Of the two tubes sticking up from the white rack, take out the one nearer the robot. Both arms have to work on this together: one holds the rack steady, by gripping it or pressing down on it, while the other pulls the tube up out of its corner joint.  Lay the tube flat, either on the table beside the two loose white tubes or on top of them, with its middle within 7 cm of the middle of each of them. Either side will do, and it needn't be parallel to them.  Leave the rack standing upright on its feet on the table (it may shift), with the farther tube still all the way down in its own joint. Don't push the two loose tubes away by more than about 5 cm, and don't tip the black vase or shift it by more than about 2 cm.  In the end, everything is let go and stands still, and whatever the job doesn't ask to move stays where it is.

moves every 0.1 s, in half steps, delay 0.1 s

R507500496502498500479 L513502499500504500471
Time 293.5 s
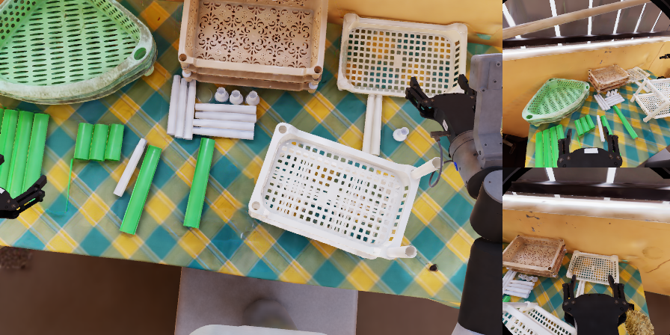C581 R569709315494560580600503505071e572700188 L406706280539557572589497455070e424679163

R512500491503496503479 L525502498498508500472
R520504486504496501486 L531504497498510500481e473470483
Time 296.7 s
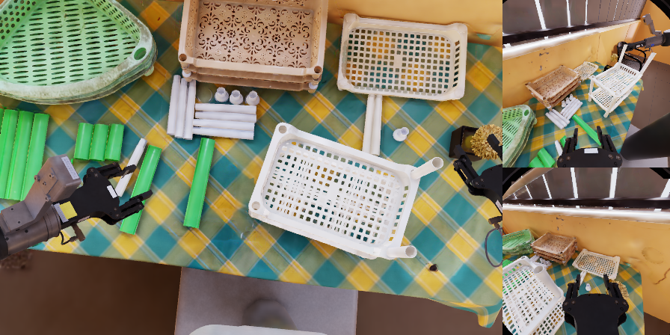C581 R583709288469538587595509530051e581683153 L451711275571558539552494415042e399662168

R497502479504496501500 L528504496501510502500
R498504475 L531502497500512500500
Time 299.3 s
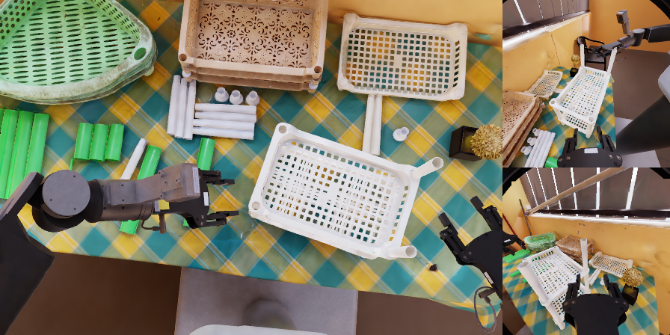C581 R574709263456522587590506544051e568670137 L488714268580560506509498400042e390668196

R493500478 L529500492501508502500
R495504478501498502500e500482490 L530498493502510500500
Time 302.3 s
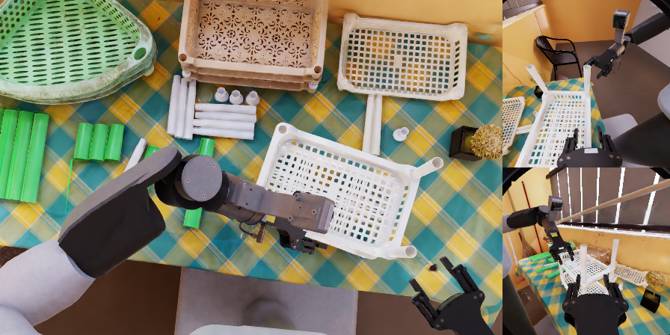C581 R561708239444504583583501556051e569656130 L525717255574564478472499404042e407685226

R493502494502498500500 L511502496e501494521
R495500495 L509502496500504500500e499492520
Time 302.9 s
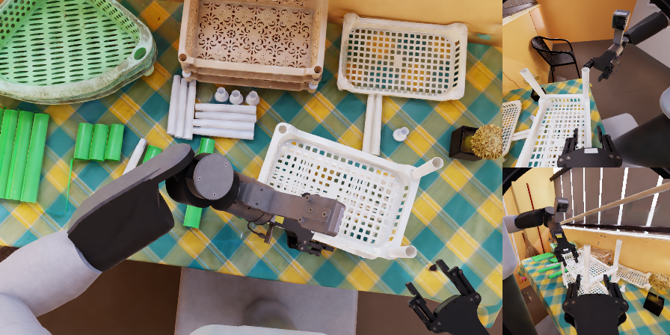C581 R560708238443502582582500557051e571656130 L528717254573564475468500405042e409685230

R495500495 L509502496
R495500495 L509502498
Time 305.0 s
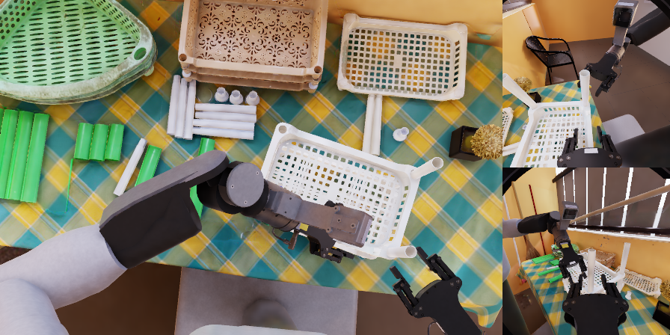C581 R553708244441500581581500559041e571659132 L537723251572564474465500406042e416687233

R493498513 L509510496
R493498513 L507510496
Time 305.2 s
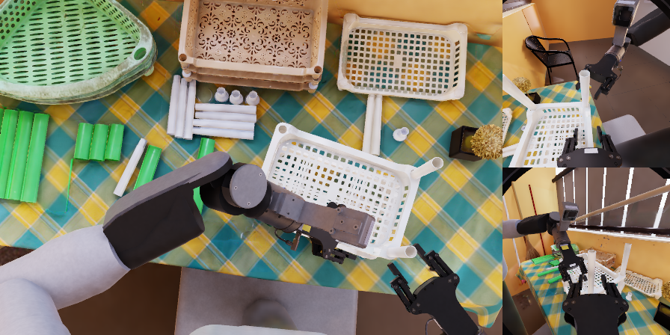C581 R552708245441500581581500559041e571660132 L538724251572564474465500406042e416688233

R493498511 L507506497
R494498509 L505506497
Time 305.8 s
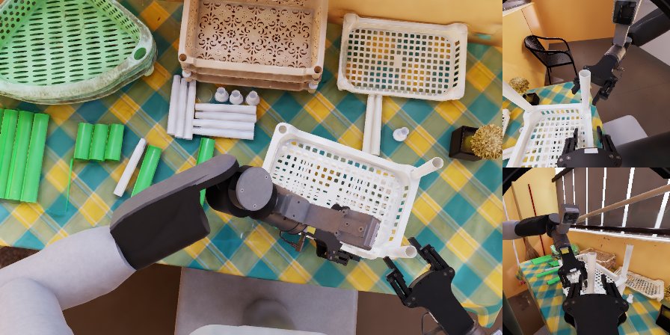C581 R550708248441500581581500559041e570662133 L540726250572564474465500406042e418689233

R496500509 L505506497
R496500507 L504506499
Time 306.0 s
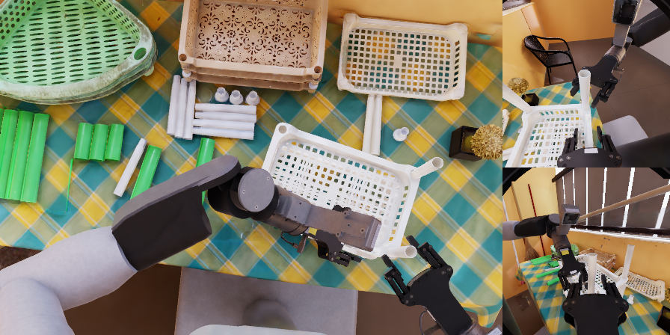C581 R550708248441500581581500559041e570662133 L540726250572564473465500406042e418689233

R499498504500500500460 L502504499500500500460
R500498502500500500460 L500502498500500500460
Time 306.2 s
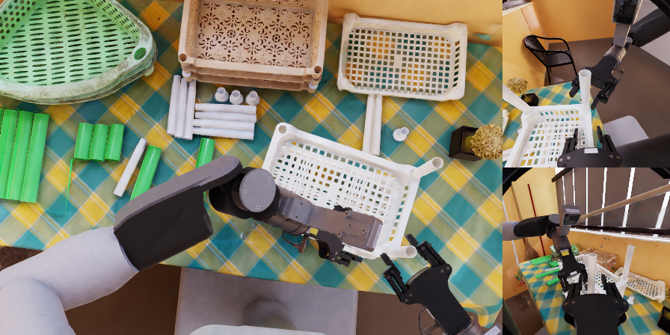C581 R550708249441500581581500559035e570662133 L541727250572564473465500406036e419689233

R500500502500500500472 L500500498500500500471
R501500502500500500486 L500500500500500500488
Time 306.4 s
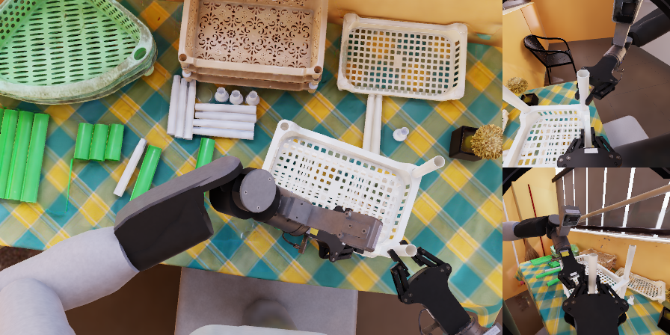C581 R549708249441500581581500559015e570662133 L541727250572564473465500406013e419689233

R501500502500500500486 L500500500500500500488
R500500502500500500486 L500500500500500500488
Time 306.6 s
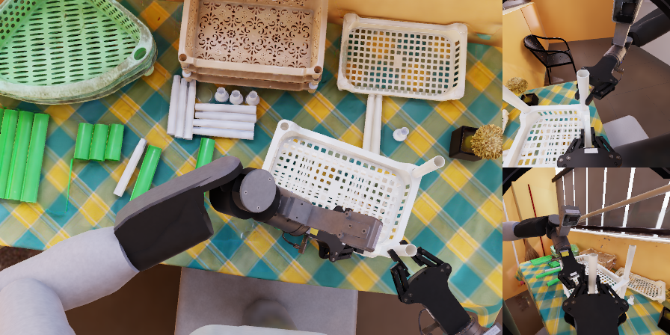C581 R549708249441500581581500559015e570662133 L541727250572564474465500406013e419689233

L498504500
L496506499
L496510499
L494512499
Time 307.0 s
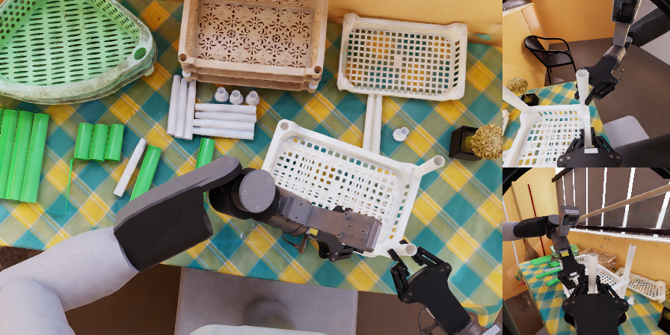C581 R549708249441500581581500559015e570663133 L541727250572564474465501406013e419689233

L494510499
L494510499
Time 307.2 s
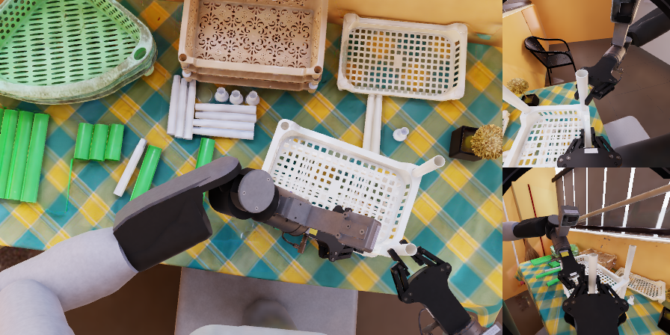C581 R549708249441500581581500559015e570663133 L541727250573564474465501406013e418689233

L494510499
L494510499
L494510499
L494510499
L494510499
L494510499
L494510499
L494510499
L494510499
L494510499
L494510499
R500496500 L494510499
R500492500 L494510499
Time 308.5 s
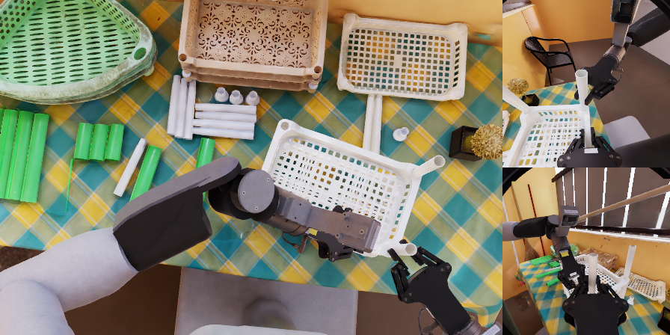C581 R549708249441500581581500559015e570663133 L541727250573564474465501406013e418689233

R500488500 L494510499
R500484498 L494510499
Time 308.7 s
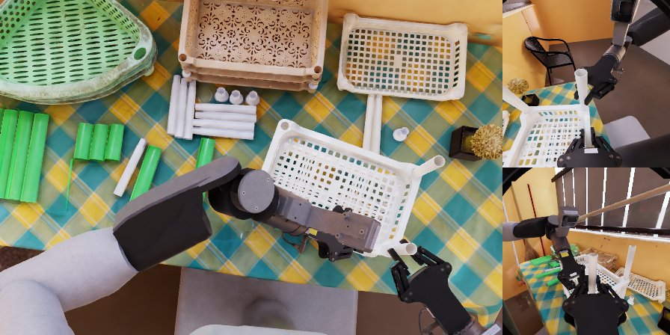C581 R549707249441500581581500559015e570662133 L541727250573564474465501406013e418689233

R500482498 L494510499
R500482498 L494510499
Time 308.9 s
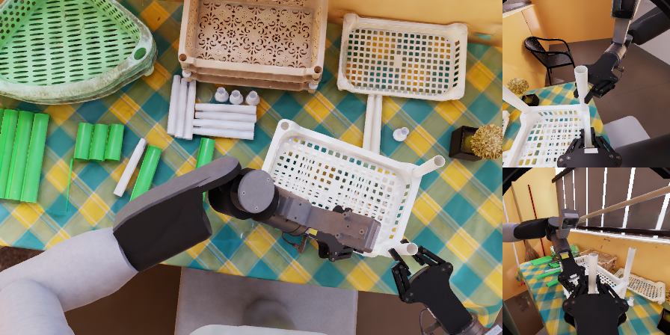C581 R549706249441500581581500559015e570661133 L541727250573564474465501406013e418689233

R502478499 L494510499
R502476499 L494510499
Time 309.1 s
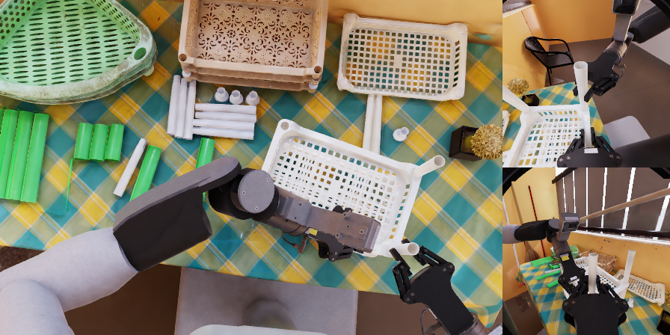C581 R549704249441500581581500559015e570660132 L541727250573564474465501406013e418689233

R500474498 L494510499
R500470498 L494510499
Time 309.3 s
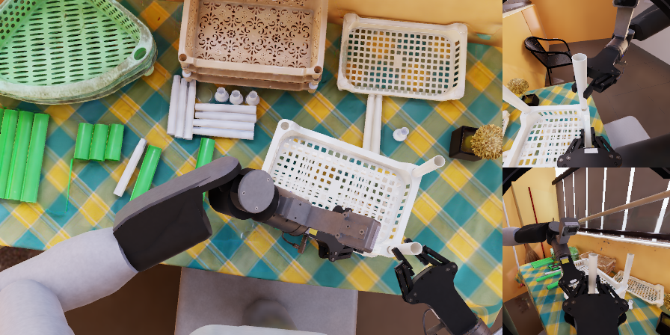C581 R549701250441500581581500559015e570659131 L541727250573564474465501406013e418689233

R500482498 L494510499
R501496496 L494510499
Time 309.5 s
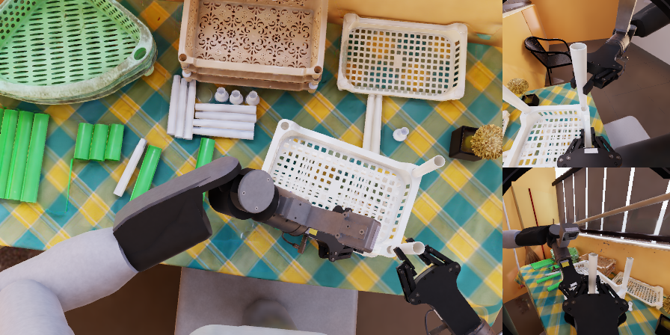C581 R549698250441500581581500559015e570657131 L541727250573564474465501406013e418689233

L494510499
L494510499
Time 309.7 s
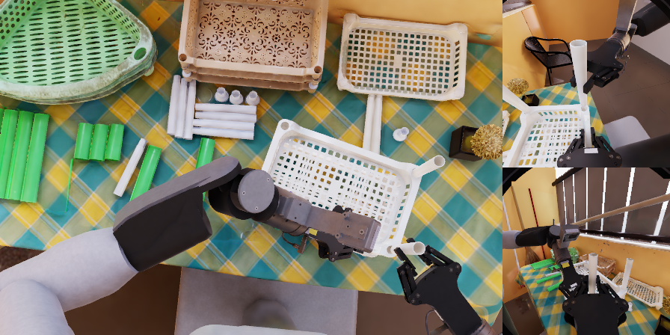C581 R549698249441500581581500559015e570657130 L541727250573564474465501406013e418689233

L494510499
L494510499
L494510499
L494510499
L494510499
L494510499
L494510499
L494510499
L494510499
R524500520490500500490 L494510499
R547500538480500499490 L494510499
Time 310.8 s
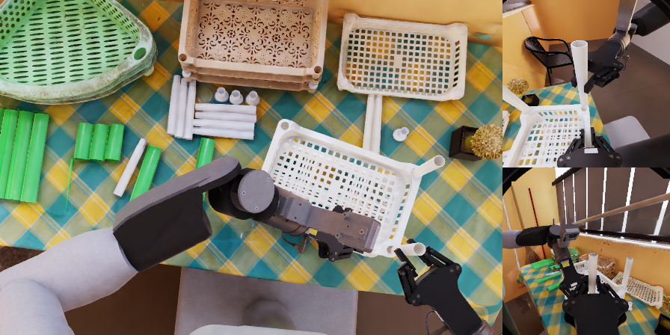C581 R550698250441501581581501559015e571657131 L541727250573564474465501406013e418689233

R556496548478498497490 L494510499
R532494530488498497490 L494510499
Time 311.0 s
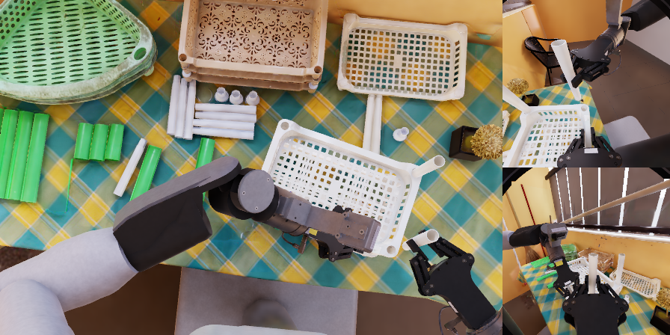C581 R556699254442508581581507558015e575657132 L541727250573564474465501406013e418689233

R532498532486500497490 L494510499
R543506543478502499490 L494510499
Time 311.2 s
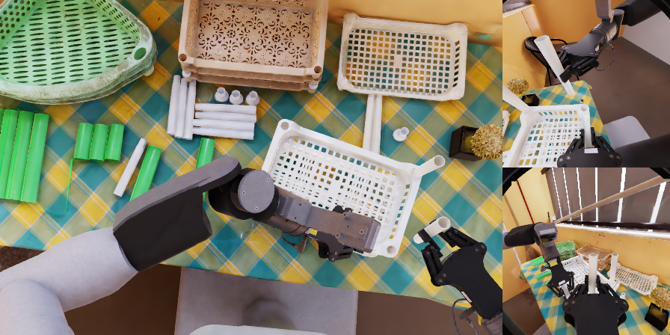C581 R559699257442513580581509558015e580657133 L541727250573564474465501406013e418689233

R548504550478500497490 L494510499
R543508553479500495490 L494510499
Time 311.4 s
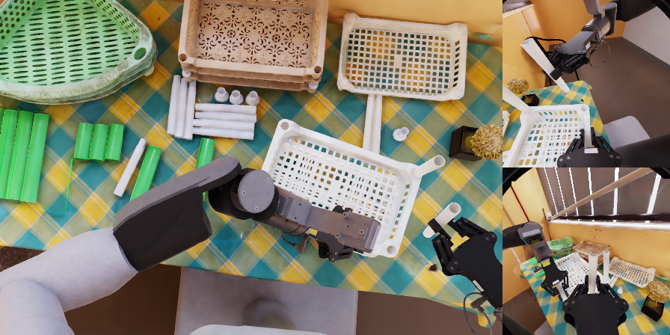C581 R564700261442520579582515556015e585658136 L541727250573564474465501406013e418689233

R544512558475500494490 L494510499
R537510552478500497490 L494510499
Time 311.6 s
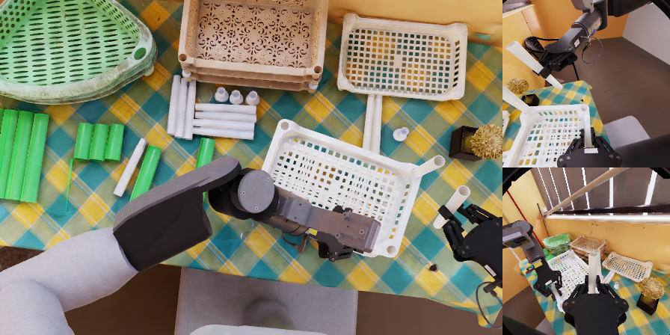C581 R568702266443528577582519554015e591659139 L541727250573564474465501406013e418689233

R532512557479502495490e553526554 L494510499
R530520563474504496490e555528564 L494510499
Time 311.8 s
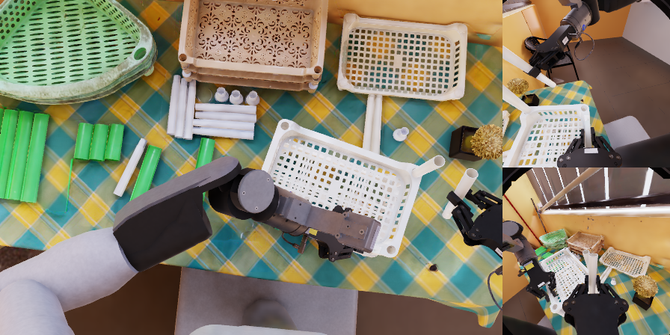C581 R572704271444536575583523552015e597661144 L541727250573564474465501406013e418689233

R523510561480502497490 L494510499
R514514561481500495490 L494510499
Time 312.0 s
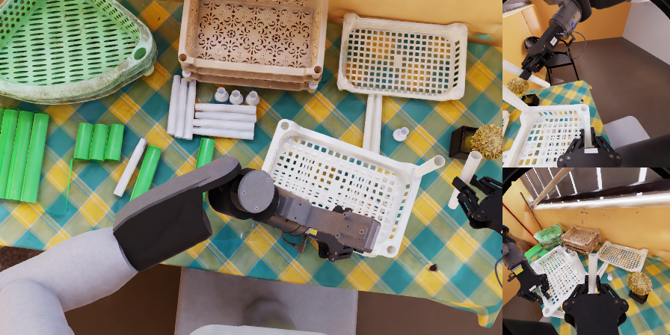C581 R575706276445543572584527548015e602663150 L541727250573564474465501406013e418689233

R511520566476502496490 L494510499
R508516563478502497490 L494510499
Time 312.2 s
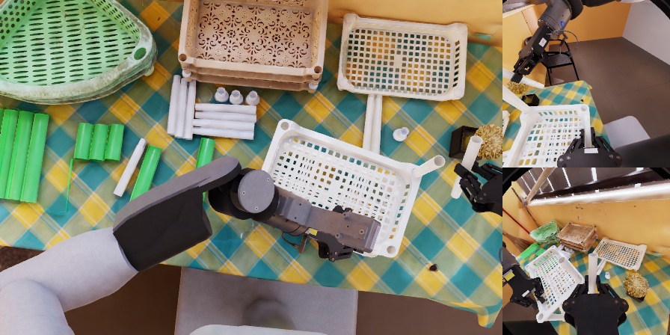C581 R577708282446550568584530544015e607664157 L541727250573564474465501406013e418689233

R501516566479502495490 L494510499
R494522568477504495490 L494510499
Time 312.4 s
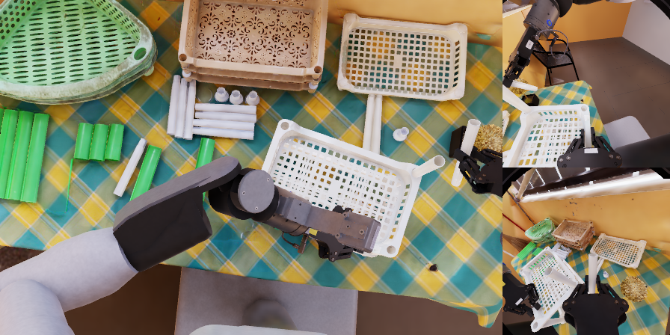C581 R578711288448556564585533540015e612666165 L541727250573564474465501406013e418689233

R493516566481502495490 L494510499
R487518565478502497490 L494510499
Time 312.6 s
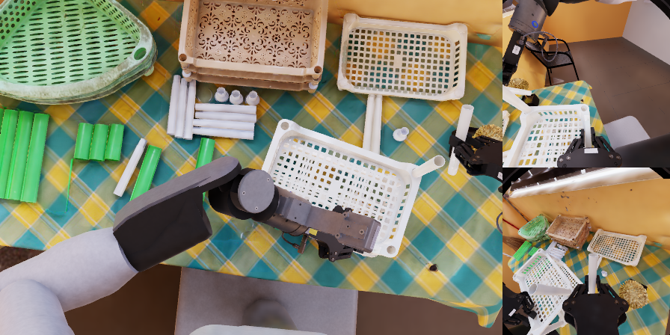C581 R577714294450562560586536536015e616667174 L541727250573564474465501406013e418689233

R484524566476504496490 L494510499
R481518561480504497490 L494510499
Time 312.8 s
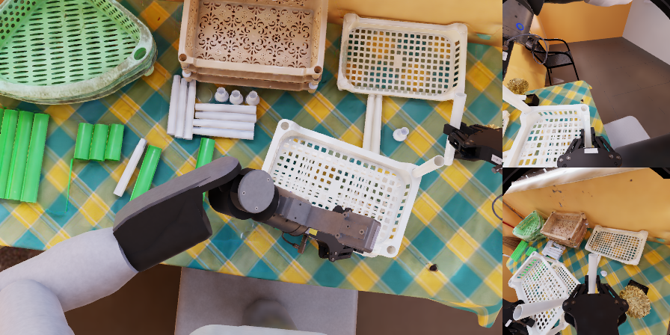C581 R576718299451569554587538531015e617670183 L541727250573564474465501406013e418689233

R474522558480504497490 L494510499
R466532556476506498490e475530597 L494510499
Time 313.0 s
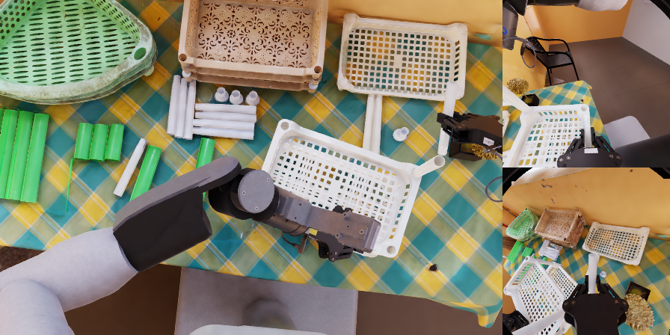C581 R575721304454574549589539526015e616673192 L541727250573564474465501406013e418689233

R466526549482504500490e480518584 L494510499
R467532537480502497490 L494510499
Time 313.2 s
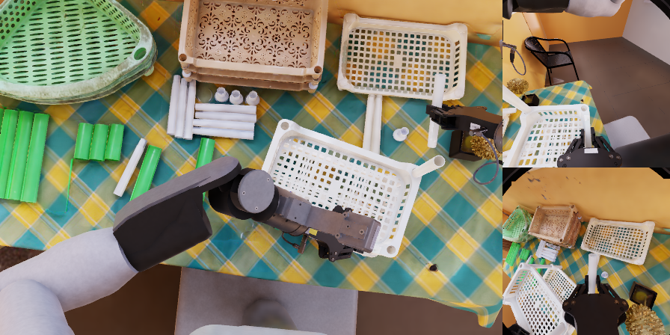C581 R572725309455578543589540520015e613676201 L541727250573564474465501406013e418689233

R461546528476504498490 L494510499
R458544523478504499490 L494510499
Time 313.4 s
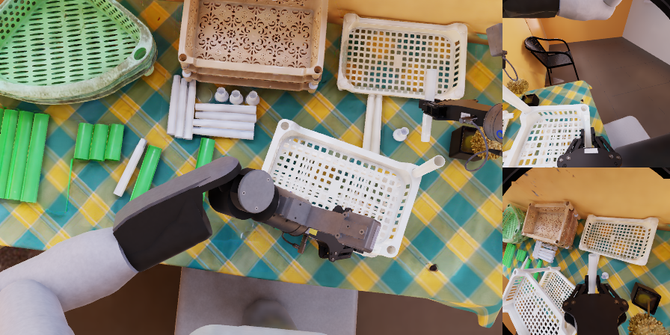C581 R569729311456582537590541515015e611678208 L541727250573564474465501406013e418689233

R464546514480504497490 L494510499
R461552507478504497490 L494510499
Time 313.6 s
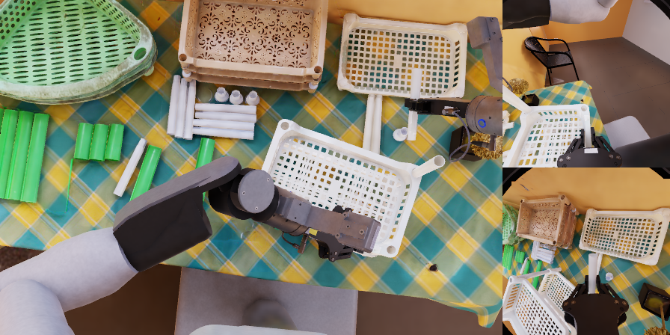C581 R566734313457585532590542510015e609678214 L541727250573564474465501406013e418689233

R454560502476502498490e475500556 L494510499
R455560498478502497490 L494510499
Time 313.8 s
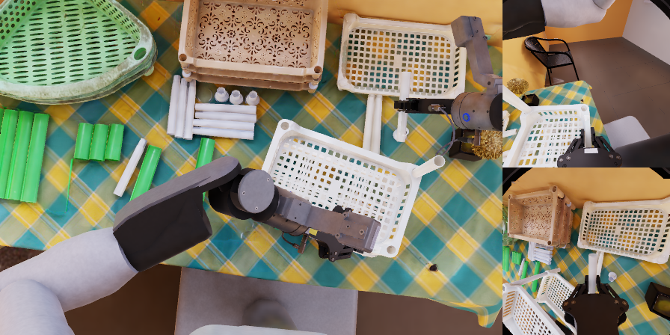C581 R562740313458587525591542505015e607679219 L541727250573564474465501406013e418689233

R460558497480504497490 L494510499
R452560493480504499490e467504544 L494510499
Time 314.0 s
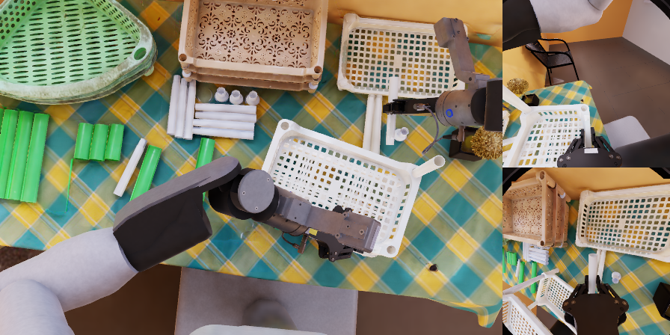C581 R558747312460590519591541500015e604679223 L541727250573564474465501406013e418689233

R468538497488500499490e490488535 L494510499
R478534499490500498490 L494510499
